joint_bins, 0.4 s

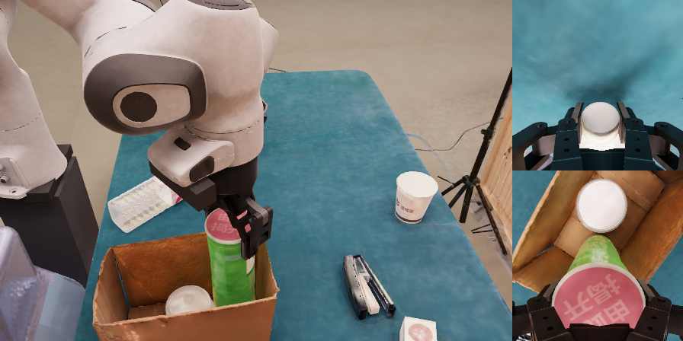R joints -7 -5 23 -143 3 138 108, 444 -118 184, 0 1 -100, -66 75 1, 63. L joints 7 23 -1 -136 -24 127 -61, 375 225 26, -42 -39 -82, 68 -74 0, 29. Camera 466 -561 660, 2 77 -63, 100 -4 -1

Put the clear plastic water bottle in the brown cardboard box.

127 128 129 128 128 128 128 70 128 128 128 128 128 128 128 0
